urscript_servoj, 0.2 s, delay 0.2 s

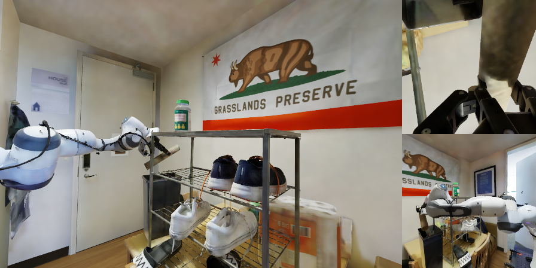R joints 65 65 -71 -52 45 142 33, 807 467 497, 81 8 -58, 7 97 24, 34. Camera 257 -506 601, 66 75 3, 75 -66 2
servoj([1.1274, 1.1424, -1.2463, -0.9016, 0.7922, 2.4758, 0.5815])
rq_move(156)

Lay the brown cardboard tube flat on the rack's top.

servoj([1.1753, 1.0957, -1.2591, -0.9678, 0.7749, 2.4368, 0.5414])
rq_move(254)
